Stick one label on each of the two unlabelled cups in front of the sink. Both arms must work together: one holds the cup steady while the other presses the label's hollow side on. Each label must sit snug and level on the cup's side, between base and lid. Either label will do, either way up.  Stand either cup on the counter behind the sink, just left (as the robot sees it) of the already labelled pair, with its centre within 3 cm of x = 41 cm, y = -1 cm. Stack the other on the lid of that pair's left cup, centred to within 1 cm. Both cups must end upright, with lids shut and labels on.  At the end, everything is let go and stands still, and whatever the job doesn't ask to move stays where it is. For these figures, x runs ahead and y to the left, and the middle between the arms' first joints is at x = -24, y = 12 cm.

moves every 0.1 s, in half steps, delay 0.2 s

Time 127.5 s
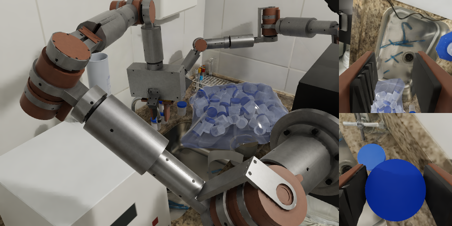C533 R493678556444579475459500591045e610613587 L496624440509600499406509532030e461550369

hold
R500504500
R500504500
R500506500
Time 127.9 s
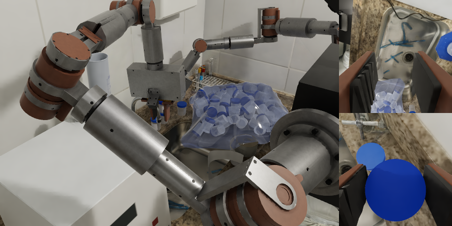C533 R493678556444579474459500591045e610613587 L496624440509600499406509532030e461550369

R500506500
R500500500
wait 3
R500502500500500500518
R500502500500500500518
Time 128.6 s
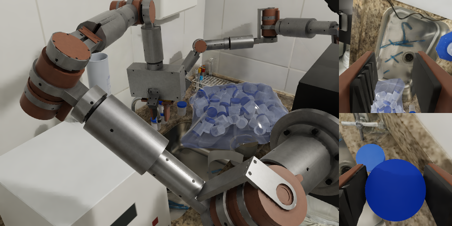C533 R493678556443578474459500591045e610614587 L496624440509600499406509532030e461550369

R500500500500500500506
hold
hold
hold
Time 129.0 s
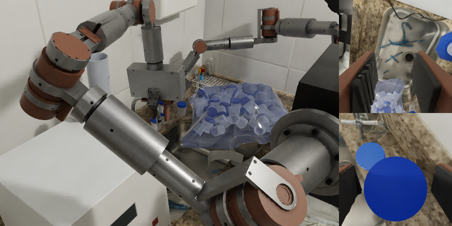C533 R493679556444579474459500591063e610613587 L496624440509600499406509532030e461550369

R504478502
R507456503
R515436487
R525428477
R527424468
R527428466
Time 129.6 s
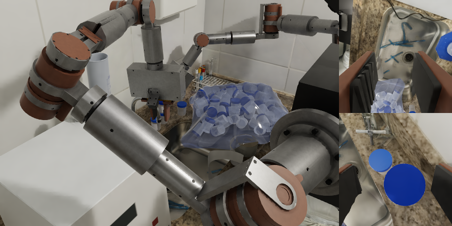C533 R496670553444579474458500591063e612609588 L496624440509600499406509532030e461550369

R515458479
R504488495
R501500502
hold
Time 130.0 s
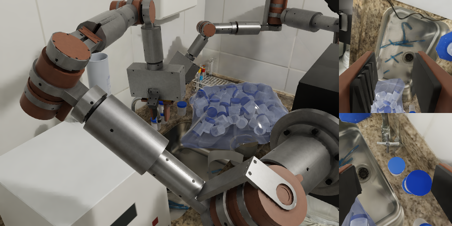C533 R500658547444578474458500591063e614602590 L496624440509600499406509532030e461550369

hold
hold
hold
hold
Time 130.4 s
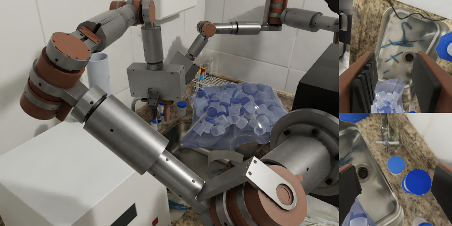C533 R500658547444578474458500591063e614602591 L496624440509600499406509532030e461550369

hold
hold
hold
hold
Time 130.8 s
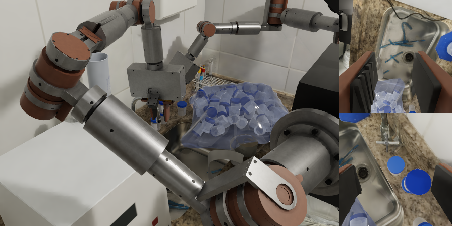C533 R500658548444578474458500591063e614602591 L496624440509600499406509532030e461550369

hold
hold
hold
hold
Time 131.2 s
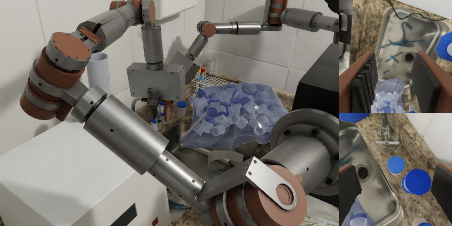C533 R500658548444578474458500591063e614602591 L496624440509600499406509532030e461550369

done
